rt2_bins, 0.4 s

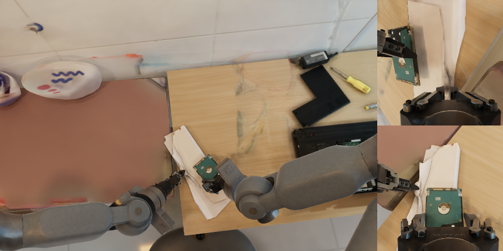R 333 -56 65, 36 24 -90, 56 -83 0, 68. L 352 37 26, 45 -46 -76, -36 69 -63, 9. Camera 186 36 1085, 29 -3 -96, -12 -99 0

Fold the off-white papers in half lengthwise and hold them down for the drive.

0 127 130 128 128 128 128 188 128 128 129 128 128 128 255
